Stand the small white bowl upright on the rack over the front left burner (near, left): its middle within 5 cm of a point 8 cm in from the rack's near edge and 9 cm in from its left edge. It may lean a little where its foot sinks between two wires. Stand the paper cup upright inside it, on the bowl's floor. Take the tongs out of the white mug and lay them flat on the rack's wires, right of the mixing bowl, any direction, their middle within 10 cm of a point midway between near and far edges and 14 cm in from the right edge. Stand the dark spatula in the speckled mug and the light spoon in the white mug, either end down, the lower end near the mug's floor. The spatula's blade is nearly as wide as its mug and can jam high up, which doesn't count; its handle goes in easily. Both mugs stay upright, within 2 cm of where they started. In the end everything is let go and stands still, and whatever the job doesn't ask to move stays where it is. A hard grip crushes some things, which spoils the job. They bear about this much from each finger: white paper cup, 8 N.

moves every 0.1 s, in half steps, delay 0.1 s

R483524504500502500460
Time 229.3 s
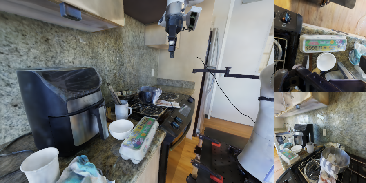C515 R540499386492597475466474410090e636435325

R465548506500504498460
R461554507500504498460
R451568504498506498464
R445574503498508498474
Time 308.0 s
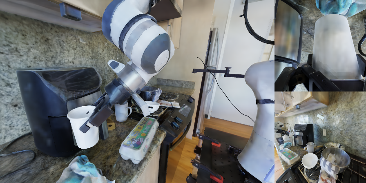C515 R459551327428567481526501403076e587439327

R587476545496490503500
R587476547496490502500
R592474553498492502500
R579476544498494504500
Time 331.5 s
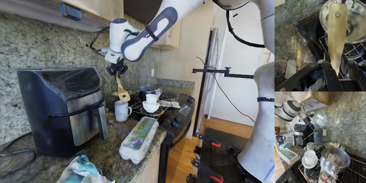C515 R466530439483579559591488541023e577446348

R547446459538492523490
R529458461535490526490
R516470466533488530490
R508476471530486532490
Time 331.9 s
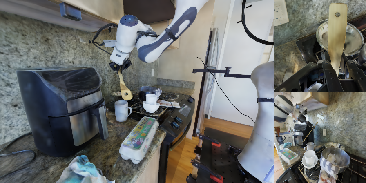C515 R469520435471558576589488543023e586440343

R503476478530484534490
R500474482528482534490
R499470488528480534490
R497468492528478532490
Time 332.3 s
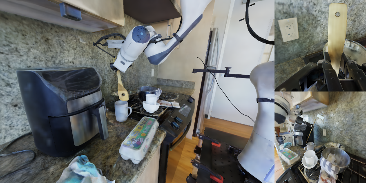C515 R467517434455538581586494551023e588439342

R501470494525480529490
R504470498521484525490
R508476497514492518490
R511480495507498511490
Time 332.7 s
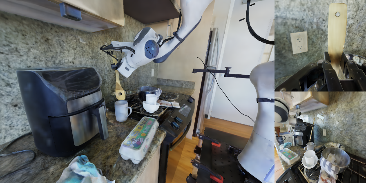C515 R465515434444525579581497559023e588439342

R513484493503500508490
R513486493503502506490
R515486494503502506490
R515488494
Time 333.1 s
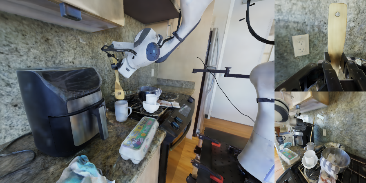C515 R465514434443522579580498559023e588439342

R515490494
R513492495
R510494497
R506496501
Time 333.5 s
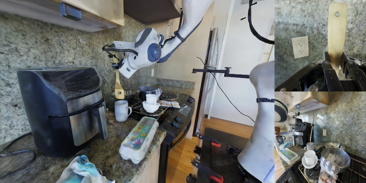C515 R466513433443520579581499559023e590439342

hold
hold
R496502502
R496502502
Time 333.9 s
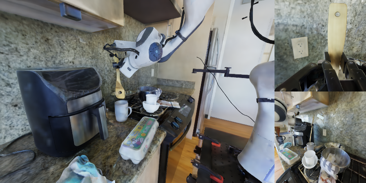C515 R467512433443520579581499559023e591438342

R498530504
R498560504498500498490
R495588505497500496490
R491606509493500493490
R489582509495500495490
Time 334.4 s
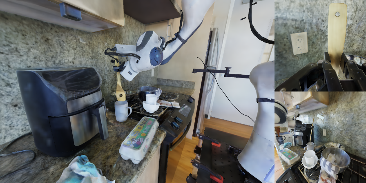C515 R468519433442522579581499559023e589439342

R484582512493500493490
R482582516491500493490
R482562516493500495490
R478572517491498493490
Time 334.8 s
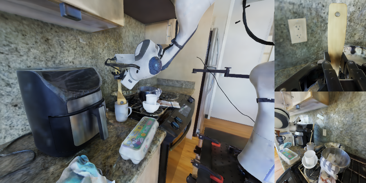C515 R468532433444526579581498559023e582442343

R478580519489498493490
R478586519487498492490
R478586519487498492490
R478576517487498492490
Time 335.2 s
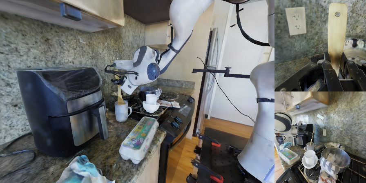C515 R467540434444529578581498559023e578445344

R478564513489498493490
R480550512491498495490
R483540510491498495490
R483534508492498497490
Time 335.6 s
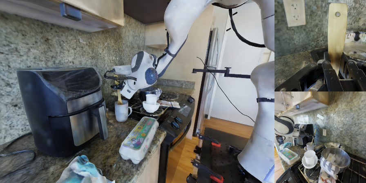C515 R466548435445533577581498559023e573448346

R485528508492498497490
R485524508492498497490
R487520507492498497490
R487518507494498497490
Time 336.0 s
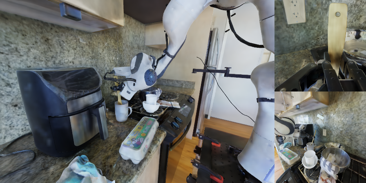C515 R466549436445534577581498559023e572449346

R487516507494498497490
R487518505494498497527
R489516507494498497527
R491512505496498498527
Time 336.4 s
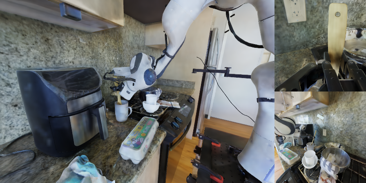C515 R465550436445535576581498559028e571449347

R496506503498498498518
R498502500500500500509
hold
R500498496
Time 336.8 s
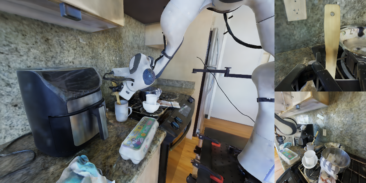C515 R464552437445537575580498560050e570450348

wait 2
R504498500
R504498500
R504498500
R514490484
R526484469
R543472447
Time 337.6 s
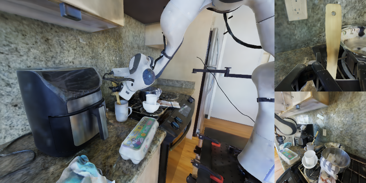C515 R464552436445537575580499560050e571450348

R555462432
R554462440
R555460442
R554464450
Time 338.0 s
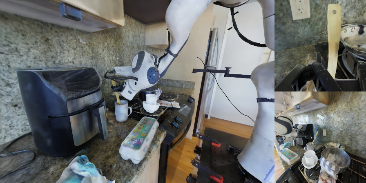C515 R468549429444537574580500561050e576446345

R552468454
R547472457
R540478467
R536480472
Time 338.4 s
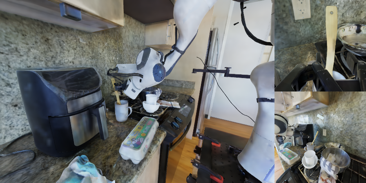C515 R472546423444537574580500560050e582442343

R533482478
R531482480
R529482479
R529482479
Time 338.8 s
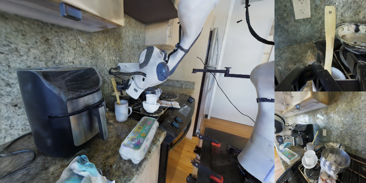C515 R475545420444537574580500560050e585440342

R527482479
R524484483
R522486488
R519488492
